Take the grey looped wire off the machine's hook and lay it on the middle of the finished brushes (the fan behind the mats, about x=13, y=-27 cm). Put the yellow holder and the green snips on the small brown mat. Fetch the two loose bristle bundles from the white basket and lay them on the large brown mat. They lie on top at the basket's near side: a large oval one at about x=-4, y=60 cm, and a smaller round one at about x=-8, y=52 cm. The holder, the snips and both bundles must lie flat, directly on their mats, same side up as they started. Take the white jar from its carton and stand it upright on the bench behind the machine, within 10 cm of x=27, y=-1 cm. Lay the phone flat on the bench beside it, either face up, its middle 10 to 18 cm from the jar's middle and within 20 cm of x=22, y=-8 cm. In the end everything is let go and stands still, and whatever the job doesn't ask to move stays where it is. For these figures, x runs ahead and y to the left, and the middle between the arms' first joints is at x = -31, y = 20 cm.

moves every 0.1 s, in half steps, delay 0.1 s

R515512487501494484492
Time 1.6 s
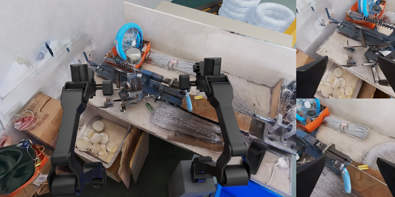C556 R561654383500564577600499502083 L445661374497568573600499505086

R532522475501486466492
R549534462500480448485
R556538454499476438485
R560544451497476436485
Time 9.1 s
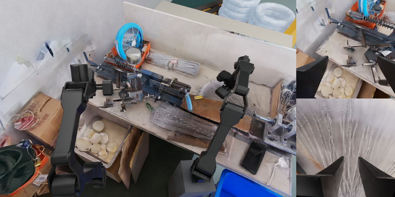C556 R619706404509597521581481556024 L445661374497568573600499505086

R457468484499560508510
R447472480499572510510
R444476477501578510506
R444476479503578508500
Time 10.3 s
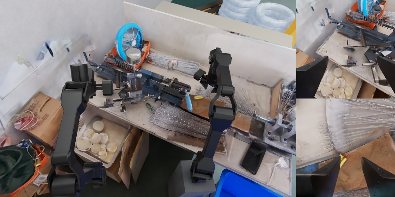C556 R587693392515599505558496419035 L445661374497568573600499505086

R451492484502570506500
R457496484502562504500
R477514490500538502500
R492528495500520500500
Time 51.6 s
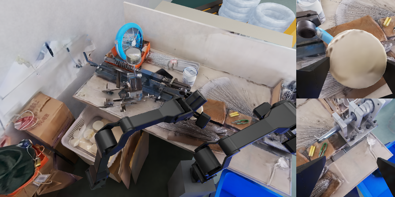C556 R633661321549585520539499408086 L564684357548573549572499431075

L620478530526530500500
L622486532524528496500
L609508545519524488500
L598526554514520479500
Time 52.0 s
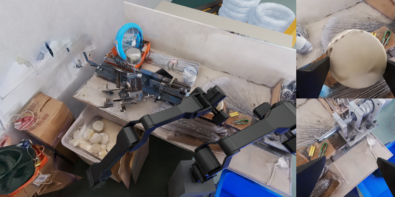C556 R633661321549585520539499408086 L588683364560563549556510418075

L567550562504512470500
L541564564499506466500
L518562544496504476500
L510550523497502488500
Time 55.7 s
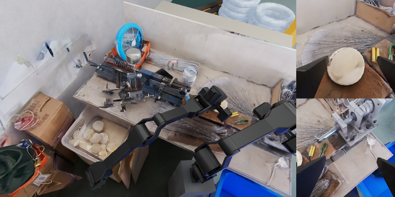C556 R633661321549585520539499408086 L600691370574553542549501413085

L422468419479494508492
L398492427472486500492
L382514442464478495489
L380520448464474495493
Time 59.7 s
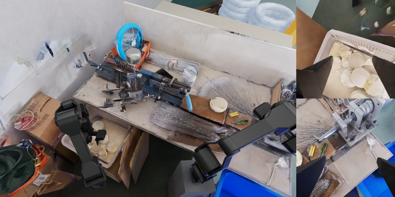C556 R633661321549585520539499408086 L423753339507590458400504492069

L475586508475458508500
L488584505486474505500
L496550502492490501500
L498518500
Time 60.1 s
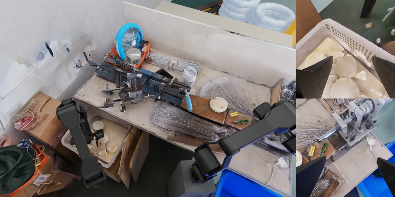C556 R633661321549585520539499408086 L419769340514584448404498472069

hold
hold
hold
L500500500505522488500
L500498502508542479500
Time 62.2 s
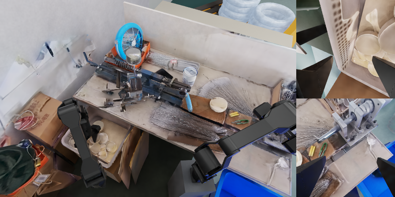C556 R633661321549585520539499408086 L422766340508589454543538582069

L500498504509574465500
L500498504509574465500
L500498504509574465500
L500498504509574467500
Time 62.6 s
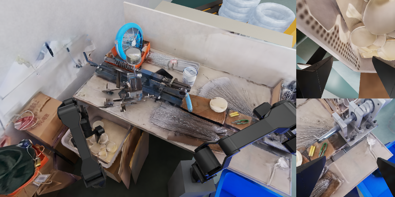C556 R633661321549585520539499408086 L421765340508589456585517550069

L500496506509574467500
L500498506509572467500
L502498506511572465500
L502498504511574465500
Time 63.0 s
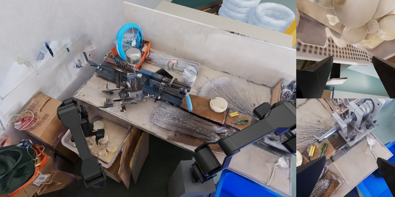C556 R633661321549585520539499408086 L420765340509590458600491503069

L500496504511574467500
L500496504509574467500
L502496506509574467500
L499496508511574467500
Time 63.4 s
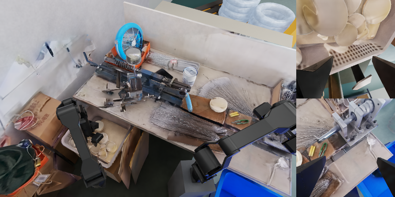C556 R633661321549585520539499408086 L419764341510591459583469453069

L500496506511574467500
L500496506511574467500
L500496506513572467500
L500496506513572467500
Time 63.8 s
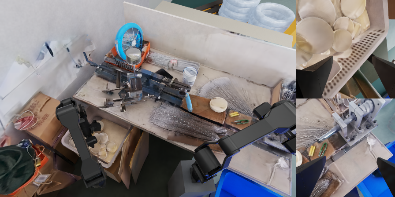C556 R633661321549585520539499408086 L418764343513591461540459418069

L499496508513574467500
L499494508513574467500
L502496506513574467500
L502496506515574467500
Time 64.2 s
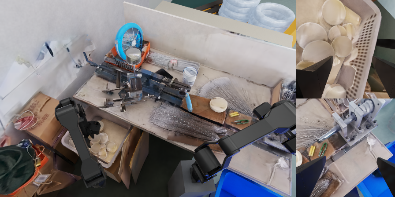C556 R633661321549585520539499408086 L418764346516591462485464408069

L499498508517574467500
L499498508517572469500
L499500508514564473500
L502504504512558475500
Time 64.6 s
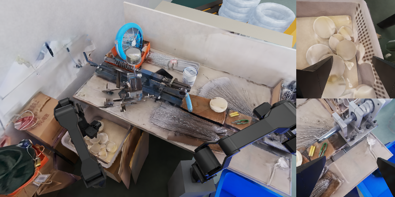C556 R633661321549585520539499408086 L418764348518592464437483424069

L500520504507534485500
L500534504505516492500
L500524502
L500508500
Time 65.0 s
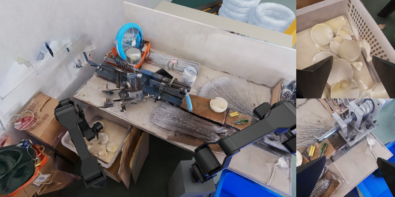C556 R633661321549585520539499408086 L419769348520591464424491435069

hold
hold
L500532500494498496500
L502564500491498493500
L507574493494500496500
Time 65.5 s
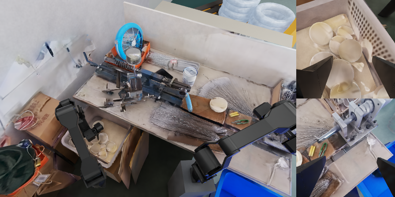C556 R633661321549585520539499408086 L419775348522590462425491435069

L511566483498500498500
L511548483
L509532487
L504514494
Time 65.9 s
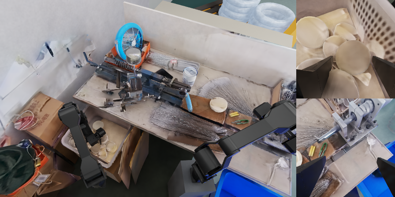C556 R633661321549585520539499408086 L421785345523589461425491435069

L502504498
L500500500500500500495
L500500502500500500495
L500500502500500500490
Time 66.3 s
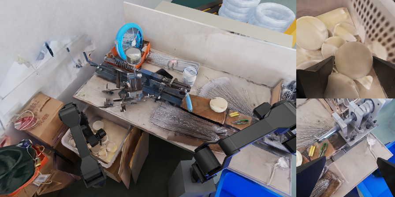C556 R633661321549585520539499408086 L421785345523589461424491435062

L500500502500500500490
L500500498500500500490
L500500500500500500490
L500500500500500500495
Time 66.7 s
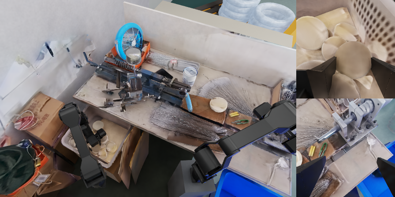C556 R633661321549585520539499408086 L421785345523589461424491435052

L498500502500500500490
L500500500500500500495
L500500500500500500495
L500500498500500500495
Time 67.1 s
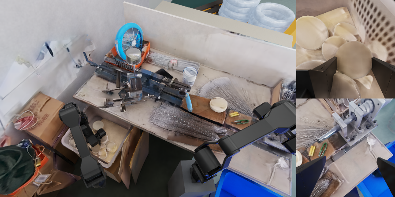C556 R633661321549585520539499408086 L421785345523589461424491435051

L500500500500500500505
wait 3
L500476500500500500507
L502454498
L517428491505492506500
L531414485511482513500
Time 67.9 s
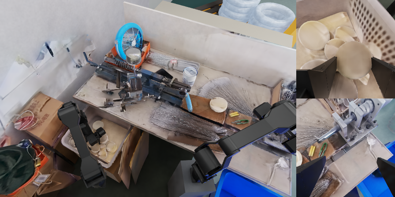C556 R633661321549585520539499408086 L423775344521591464427490432052

L544400480515476515500
L548392478517474517500
L552390478521472516500
L552390478523472514500
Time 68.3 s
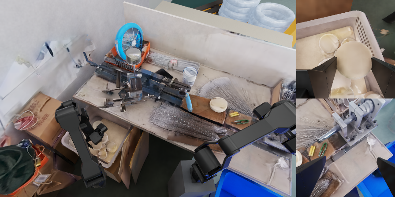C556 R633661321549585520539499408086 L430755341516596477439491421052

L560390479523476510500
L568392479521480508500
L580400482522486502500
L588404485522492498500
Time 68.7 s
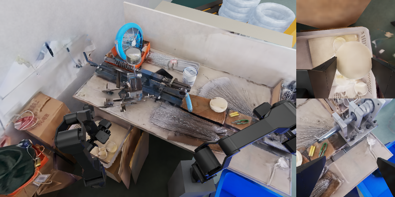C556 R633661321549585520539499408086 L443734338511599495452501412052

L599414488521500494500
L605420491519504492500
L615430493515508487500
L619434498513510483500
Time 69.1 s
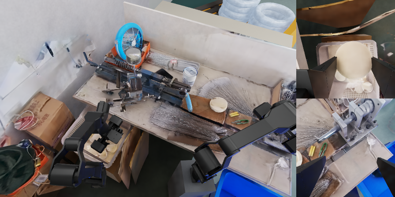C556 R633661321549585520539499408086 L463718337516598507450514414052

L623444498510510481500
L624450500506508480500
L626456504502506480500
L630458507500504480500
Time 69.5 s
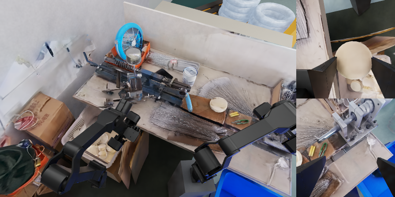C556 R633661321549585520539499408086 L488708337529595511448525419052

L630464511498500480500
L629468513495498482500
L629472515495498482500
L629476517493496483500
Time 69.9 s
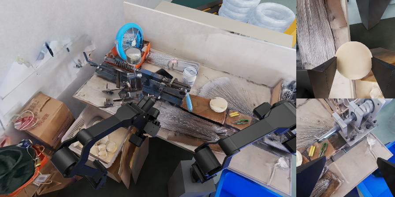C556 R633661321549585520539499408086 L514702340540591509452530418052

L631480521493494485500
L631482523491494485500
L628486527491494485500
L628488527491494487500
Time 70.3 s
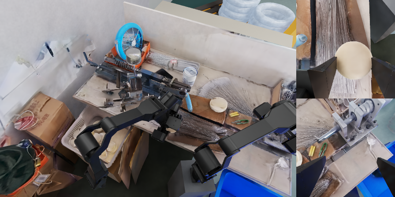C556 R633661321549585520539499408086 L540700345549587507458530414052

L628490529491490487500
L626492530489488487500
L624494532487484487500
L624492534483480485500
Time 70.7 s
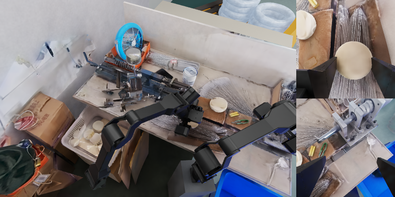C556 R633661321549585520539499408086 L566699351556583505468527409052

L613496537477470482500
L603498543472462480500
L565506543466454479500
L533510541462450477500
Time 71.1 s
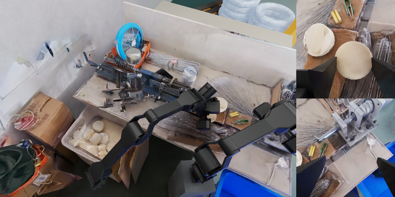C556 R633661321549585520539499408086 L586700358564577507496513401052

L517518532467458481500
L516524523477470486500
L513528511489488493500
L510530505496496498500
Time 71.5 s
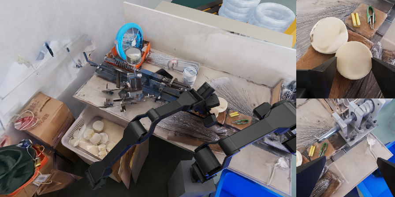C556 R633661321549585520539499408086 L589705363570571511520495402052

L506516500
L502506500
hold
L498504500
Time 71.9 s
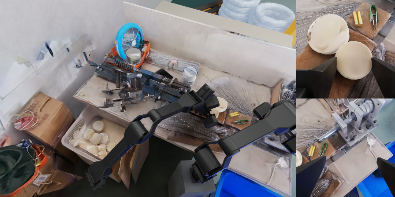C556 R633661321549585520539499408086 L590706363570571511519495402052

L500504502
hold
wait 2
L498504500
L500502498500500500514
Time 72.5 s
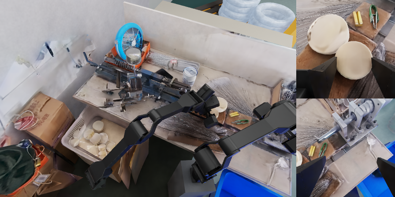C556 R633661321549585520539499408086 L590706363570571511519495402052

L500502502500500500512
L500500500500500500506
hold
L500496498
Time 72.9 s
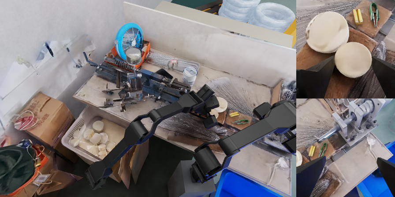C556 R633661321549585520539499408086 L589707363569571510519495402062

hold
hold
L496480500
L494460500
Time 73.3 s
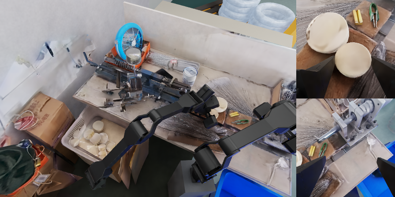C556 R633661321549585520539499408086 L589706363569571510519495402062

L493440485502496502500
L492428471504492504500
L483434440502482506524
L474440420499472508524
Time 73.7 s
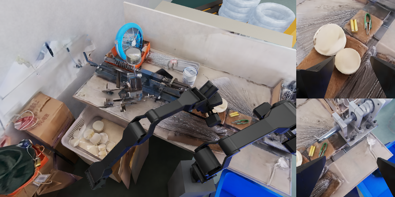C556 R633661321549585520539499408086 L587693357567573515525498403075

L466460425498468506511
L463470441496470502500
L474488472496484500500
L491496491
